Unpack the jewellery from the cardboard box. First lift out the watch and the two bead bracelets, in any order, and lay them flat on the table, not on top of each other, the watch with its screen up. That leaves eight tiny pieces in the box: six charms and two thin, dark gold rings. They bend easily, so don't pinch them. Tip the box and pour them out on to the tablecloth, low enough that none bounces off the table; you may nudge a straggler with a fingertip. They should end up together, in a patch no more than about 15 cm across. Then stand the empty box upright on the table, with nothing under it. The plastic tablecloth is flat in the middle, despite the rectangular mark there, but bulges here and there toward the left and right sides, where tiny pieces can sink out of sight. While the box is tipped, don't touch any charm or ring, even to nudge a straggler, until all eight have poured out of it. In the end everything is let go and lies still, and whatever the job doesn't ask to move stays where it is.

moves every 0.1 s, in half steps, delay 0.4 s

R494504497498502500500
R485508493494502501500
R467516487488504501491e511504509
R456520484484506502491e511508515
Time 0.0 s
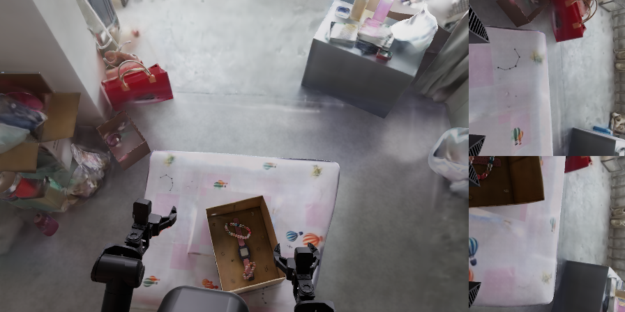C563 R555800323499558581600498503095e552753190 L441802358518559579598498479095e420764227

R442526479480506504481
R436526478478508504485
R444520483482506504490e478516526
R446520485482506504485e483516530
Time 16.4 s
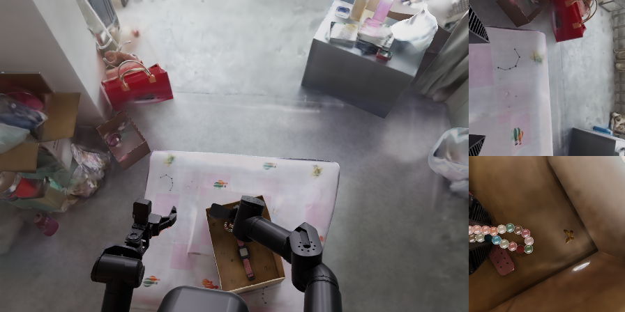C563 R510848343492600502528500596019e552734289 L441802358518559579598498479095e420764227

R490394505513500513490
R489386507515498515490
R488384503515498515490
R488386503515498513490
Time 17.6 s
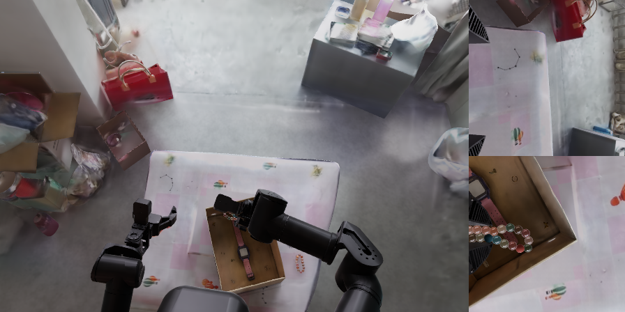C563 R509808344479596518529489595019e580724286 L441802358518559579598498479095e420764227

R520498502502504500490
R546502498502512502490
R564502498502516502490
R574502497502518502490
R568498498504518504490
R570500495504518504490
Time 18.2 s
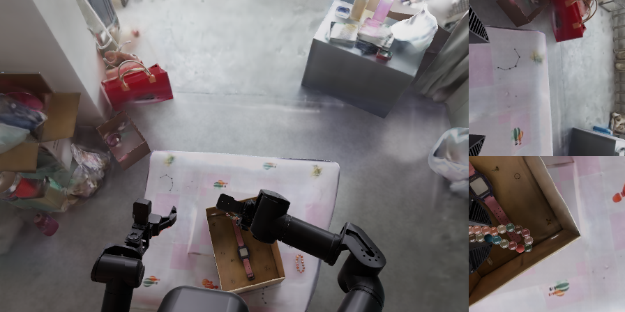C563 R513808344479596520533488594019e583724284 L441802358518559579598498479095e420764227

R544502496502510502490
R542500498502510502490
R554498499504514504490
R578502499504520502490
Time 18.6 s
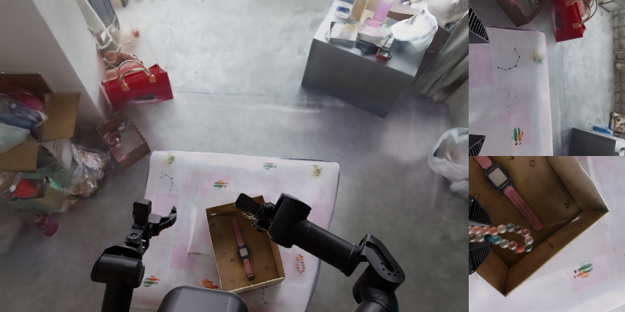C563 R529808344481595525545486588019e592725276 L441802358518559579598498479095e420764227

R548502497502512502490
R546500498502512502490
R558500498504516504490
R576502499504518502490
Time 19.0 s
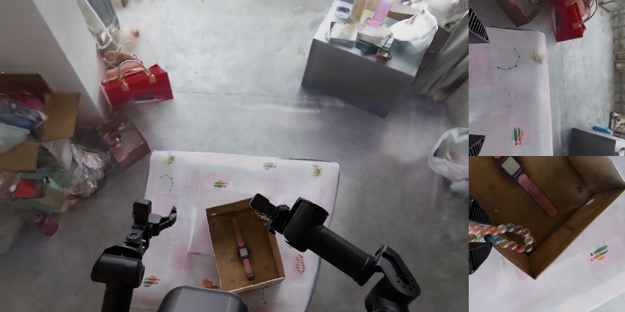C563 R541808343482594529554485583019e598724269 L441802358518559579598498479095e420764227

R548502497502512502490
R548504499502512502490
R560506498502516502490
R578508497502520500490
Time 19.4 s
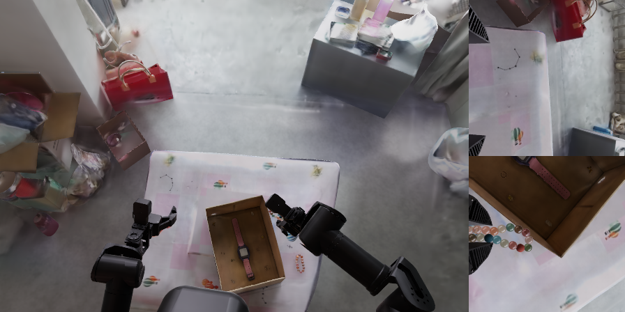C563 R552808343484593533562484577019e603723263 L441802358518559579598498479095e420764227

R566524498496518500490
R562542498492518499490
R538536498492512501490
R518546496488508501490
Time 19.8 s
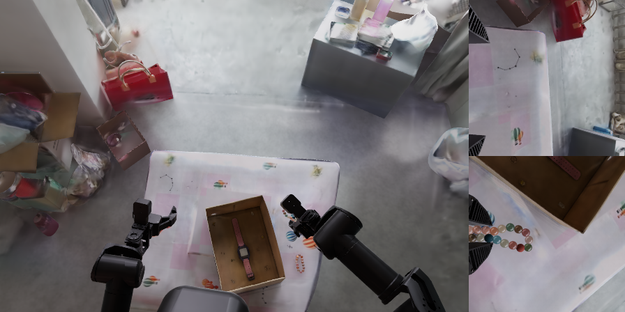C563 R564808343486592536570483569019e607721258 L441802358518559579598498479095e420764227

R510564497484508500490
R510568495484508498490
R506568497484508498490
R502572498482508498490
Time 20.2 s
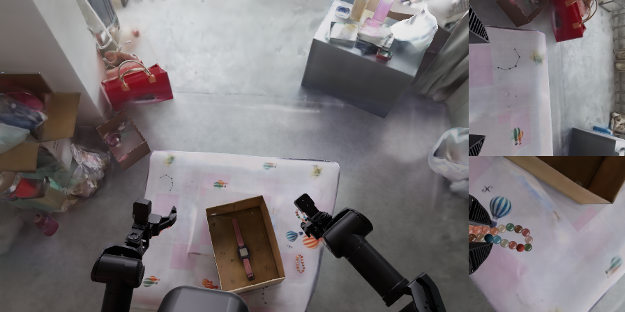C563 R573816343490594532576487563019e606723258 L441802358518559579598498479095e420764227

R500576496480506498490
R504548498488504497490
R504546500490506497490e460526522
R502562500488506497490e443532530
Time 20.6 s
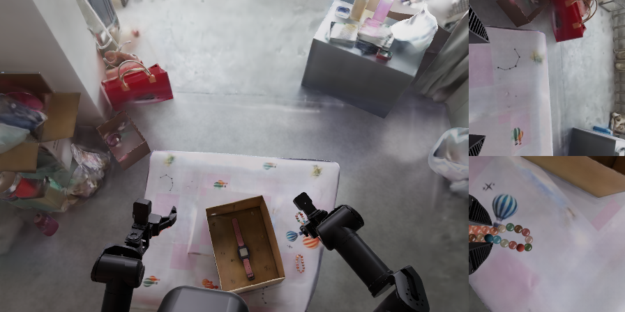C563 R573830343492598520580494560019e599728264 L441802358518559579598498479095e420764227

R493558493488506501490
R501544492492504499490
R506538499494504499490
R498528498
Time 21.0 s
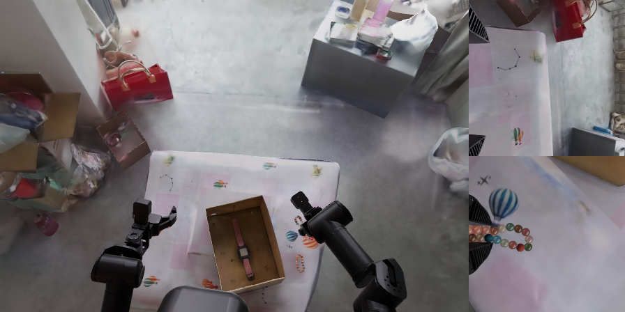C563 R574842343495599512582498558019e590733271 L441802358518559579598498479095e420764227

R502514498
R502506498500500498525
R500504496500500498525
R497500494500500500540
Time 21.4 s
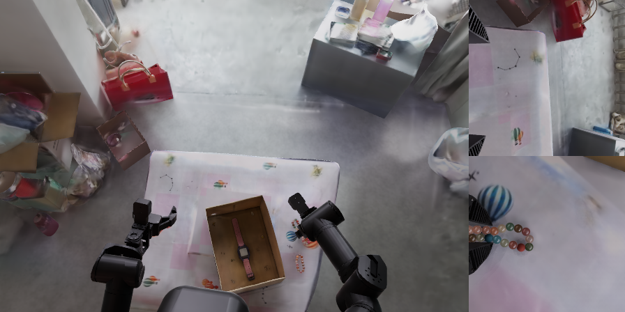C563 R574849342495600507583500556019e583736274 L441802358518559579598498479095e420764227

R496496496500500500534
R502484498500500500523
R500472500498500500511
R500456502
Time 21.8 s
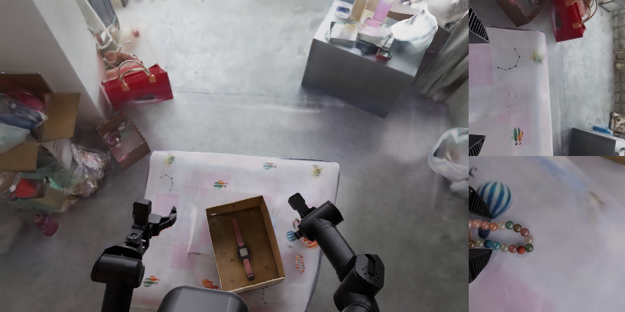C563 R574849342495600507583500555044e582736275 L441802358518559579598498479095e420764227

R496446504
R498466504
R498490504
hold
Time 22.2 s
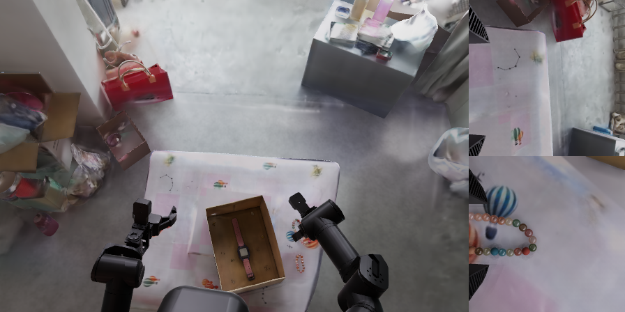C563 R574844341496600506583500555067e585735274 L441802358518559579598498479095e420764227

hold
hold
R496494498502500502500
R494488499
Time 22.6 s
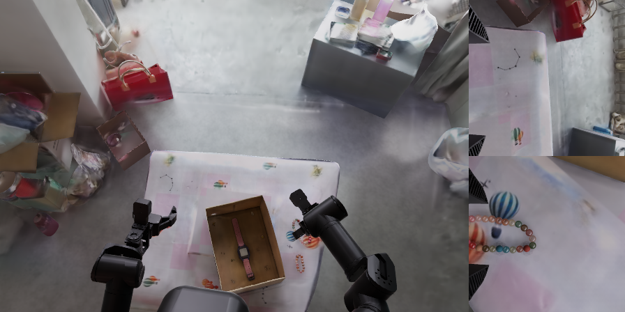C563 R574840342496600507583500555067e588733273 L441802358518559579598498479095e420764227

R492472497508504501500
R484458496514506503500
R475442490521508506500
R465430489527510507500
R456430486527512507496
R448434483527512507500
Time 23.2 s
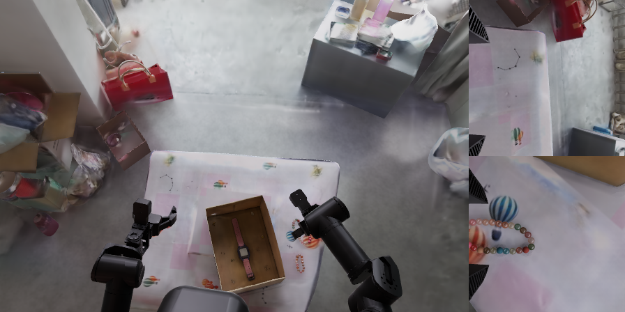C563 R572835341495599513585498553067e592733268 L441802358518559579598498479095e420764227

R440452478521510508495
R437466474515506507500
R450480481509504505500
R446492481
